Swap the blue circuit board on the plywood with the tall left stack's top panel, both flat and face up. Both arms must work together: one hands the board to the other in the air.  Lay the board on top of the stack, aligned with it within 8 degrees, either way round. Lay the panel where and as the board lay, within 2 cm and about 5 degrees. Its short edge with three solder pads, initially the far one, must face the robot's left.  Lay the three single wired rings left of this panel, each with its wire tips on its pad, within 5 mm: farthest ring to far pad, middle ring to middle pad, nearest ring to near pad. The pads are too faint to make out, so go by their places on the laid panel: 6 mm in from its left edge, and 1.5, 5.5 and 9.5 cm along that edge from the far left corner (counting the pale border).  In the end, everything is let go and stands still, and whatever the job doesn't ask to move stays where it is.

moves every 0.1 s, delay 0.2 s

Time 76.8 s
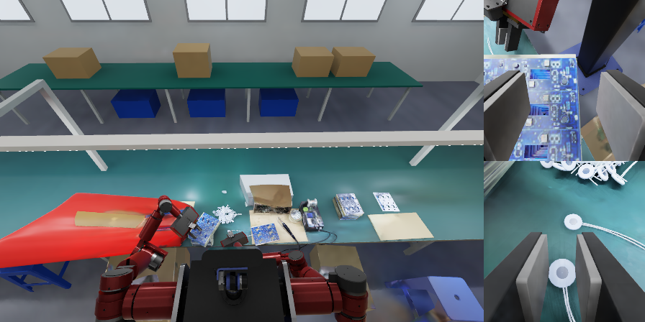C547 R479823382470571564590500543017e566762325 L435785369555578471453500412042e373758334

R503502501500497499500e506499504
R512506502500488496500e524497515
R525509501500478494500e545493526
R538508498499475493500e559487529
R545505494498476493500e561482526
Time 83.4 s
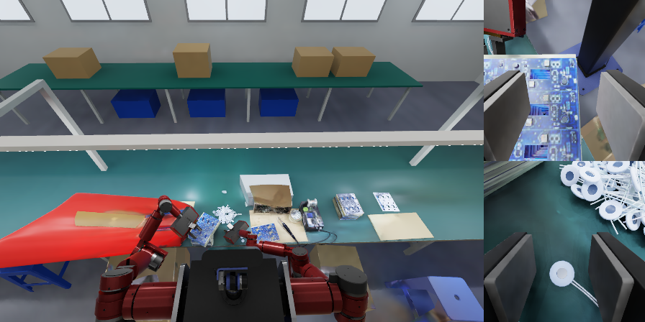C547 R475827394446571546565500576033e570760329 L435785369555578471453500412042e373758334

R500502500
R500503500
R500503500
R500502500
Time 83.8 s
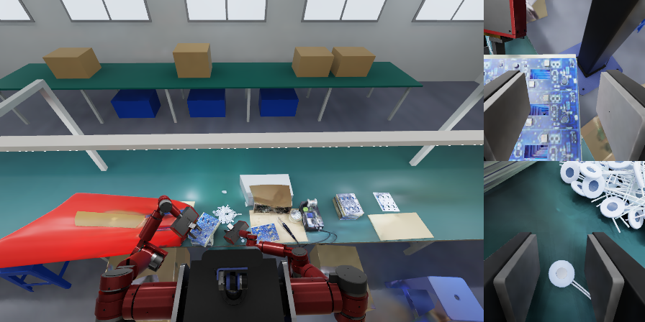C547 R475828394446571546565500576029e569760328 L435785369555578471453500412042e373758334

R500502500
hold
hold
hold
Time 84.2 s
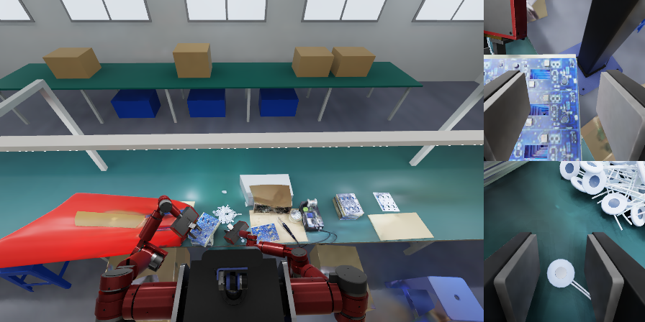C547 R475829394446571546565500576029e569760328 L435785369555578471453500412042e373758334

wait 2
R499500500500500500495
R499500500500500500495
R500500500500500500495
R500500500500500500495
R500500500500500500495
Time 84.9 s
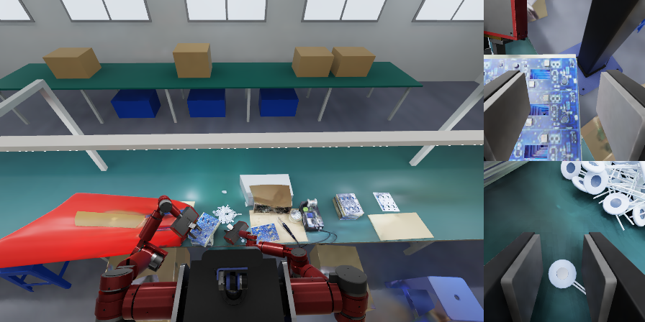C547 R474829394446571546565500576024e569760328 L435785369555578471453500412042e373758334

R500500500500500500495
R500500500500500500495
R500500500500500500495
R500500500500500500495
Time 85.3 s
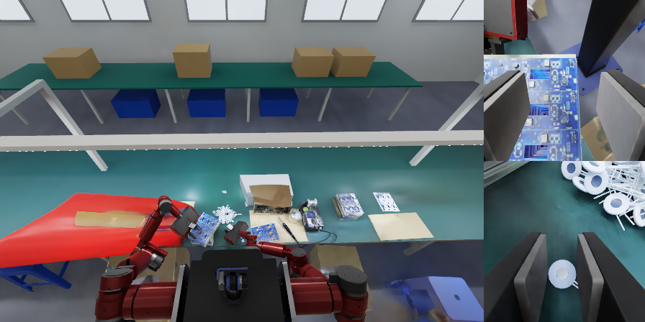C547 R474829394446571546565500576017e569760328 L435785369555578471453500412042e373758334

R500500500500500500495
R500500500500500500495
R500494500500500500509
R500488500
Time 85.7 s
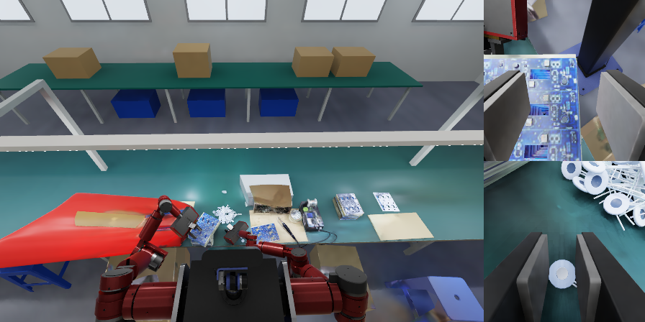C547 R474829394446571546565500576017e569760328 L435785369555578471453500412042e373758334

R500486501
R500488501
R501494501
hold
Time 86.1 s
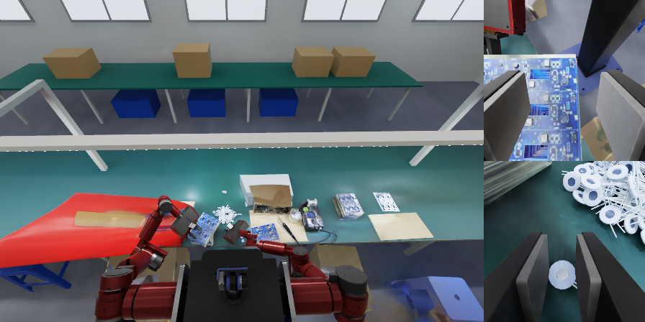C547 R474824394446571546565500576017e570760330 L435785369555578471453500412042e373758334

hold
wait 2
R512502501500499498500e510500503
R538507503501495493500e533500510
R558509503501493490500e549498513
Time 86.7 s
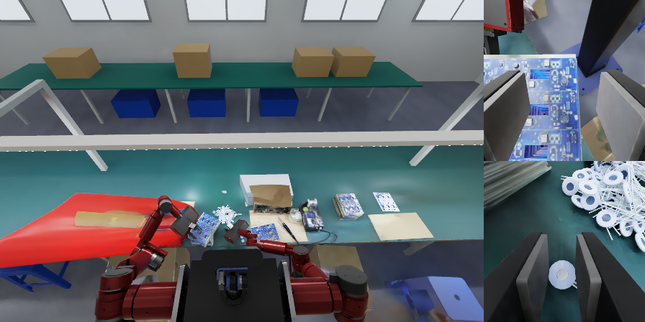C547 R476824394447571546565499576017e575759331 L435785369555578471453500412042e373758334

R550506503500495492500e541497509
R522502502500499497500e518498503
R504500501
hold
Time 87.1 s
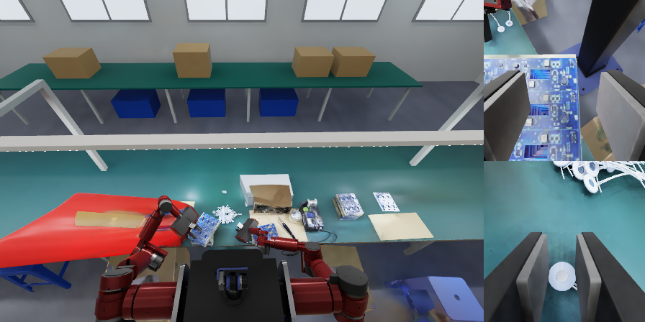C547 R494826395451576543558492581017e587759335 L435785369555578471453500412042e373758334

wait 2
R500501500
R500502500
R500503500
R500503500
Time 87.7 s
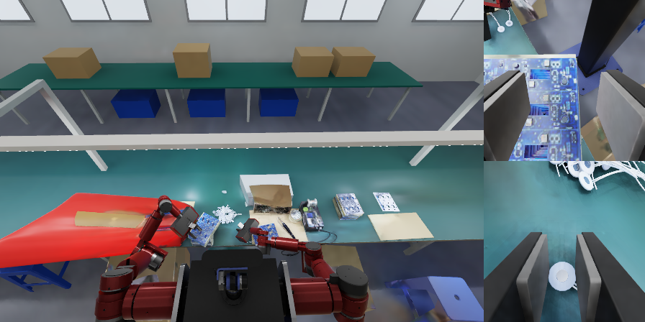C547 R494826395451576543559492581017e588759335 L435785369555578471453500412042e373758334

R499502499
R499502499
R500503500
R500503500
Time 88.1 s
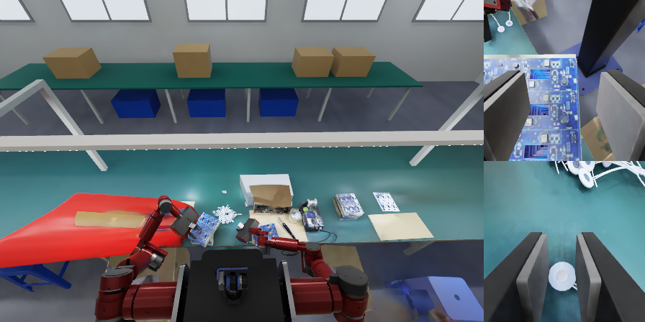C547 R494827395452576543559492581017e587759335 L435785369555578471453500412042e373758334

R499502499
Re501497503
Re501496504
hold
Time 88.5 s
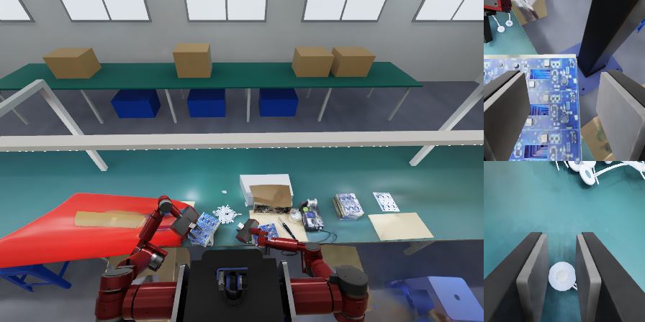C547 R494828395451576543559492581017e587759334 L435785369555578471453500412042e373758334

hold
hold
hold
hold
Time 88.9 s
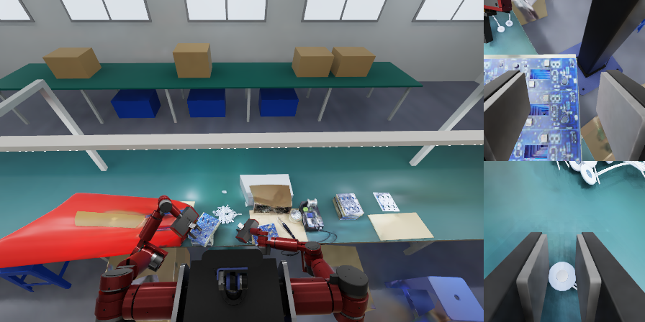C547 R494828395451576543559492581017e587758335 L435785369555578471453500412042e373758334

hold
hold
R500500500500500500524
R500500500500500500524
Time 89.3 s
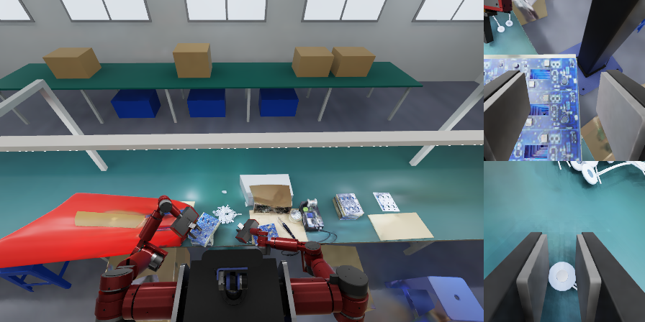C547 R494828395451576543559492581017e587758335 L435785369555578471453500412042e373758334

R500500500500500500508
hold
hold
hold
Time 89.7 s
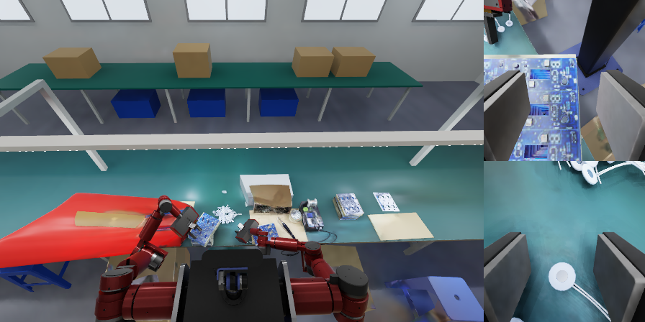C547 R494828395451576543559492581041e587758336 L435785369555578471453500412042e373758334

R500494500
R500488500
R500486501
R500488501
R500494501
hold
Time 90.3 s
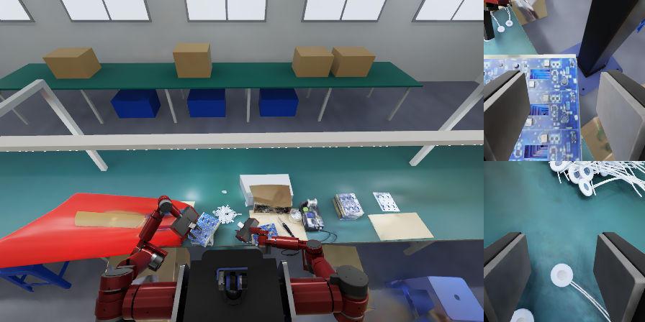C547 R494823395451576543558492581041e588757337 L435785369555578471453500412042e373758334

hold
hold
R504500496499501500500e505502498
R514499488497505501500e514509492
R525496481497511502500e525516484
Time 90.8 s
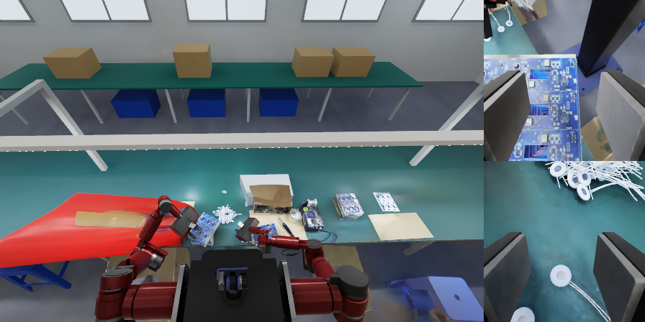C547 R494823395452576543559492581041e590757336 L435785369555578471453500412042e373758334

R534491479498515504500e531519478
R539485483499516505500e533518475
R538483489500515504500e528514477
R525488493500510503500e517508485
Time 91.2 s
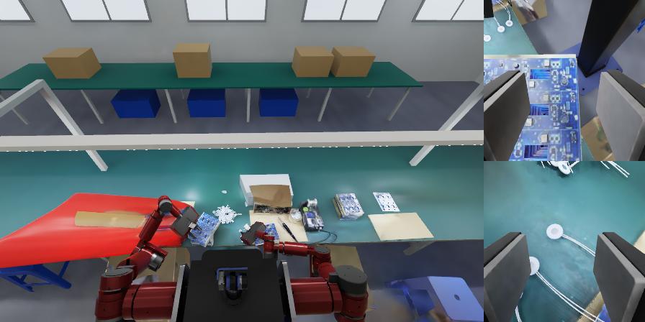C547 R508817388458575550575498566041e600763330 L435785369555578471453500412042e373758334

R510496497500504501500e507503494
R502500499
hold
hold
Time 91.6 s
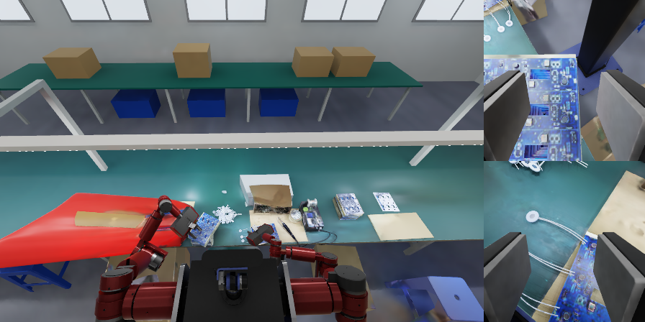C547 R515814386461574554581499559041e606766325 L435785369555578471453500412042e373758334

hold
hold
hold
hold
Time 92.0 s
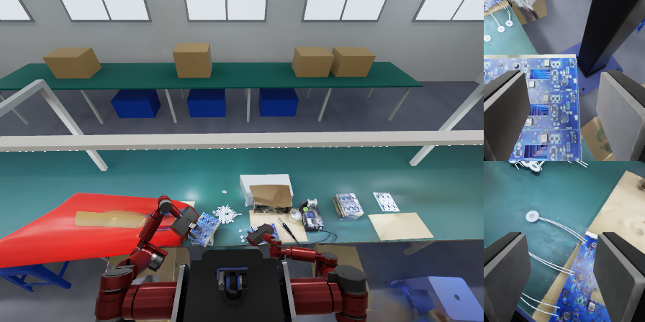C547 R515814386461574554581499559041e606766325 L435785369555578471453500412042e373758334

hold
hold
hold
hold
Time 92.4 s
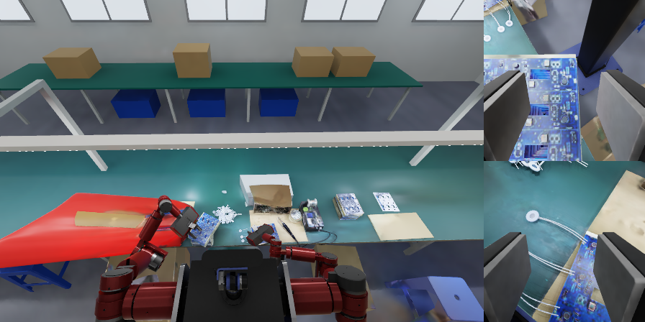C547 R515814386461574554581499559041e606766325 L435785369555578471453500412042e373758334

hold
hold
hold
hold
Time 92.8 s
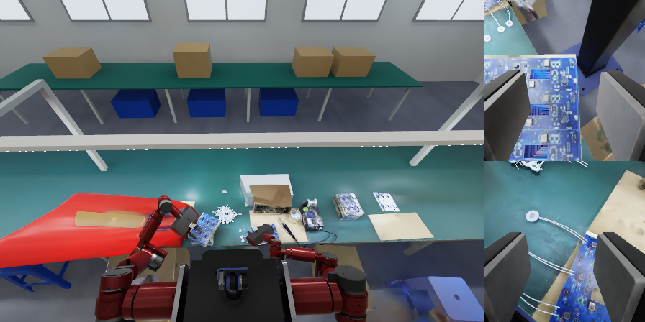C547 R515814386461574554581499559041e606766325 L435785369555578471453500412042e373758334

done
